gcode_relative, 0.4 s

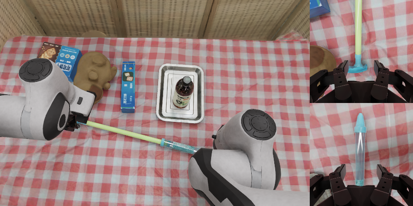R 392 -207 96, 0 1 -100, -99 14 0, 60. L 457 266 99, -1 1 -100, -99 13 1, 50. Camera 239 -14 866, 37 3 -93, 11 -99 1

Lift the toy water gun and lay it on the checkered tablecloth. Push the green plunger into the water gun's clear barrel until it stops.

T1 G91 G1 X0.6 Y0.4 Z-5.5 A0.0 B0.0 C0.0 S60.0
T2 G91 G1 X2.1 Y0.1 Z-5.7 A0.1 B-0.3 C-0.3 S50.0
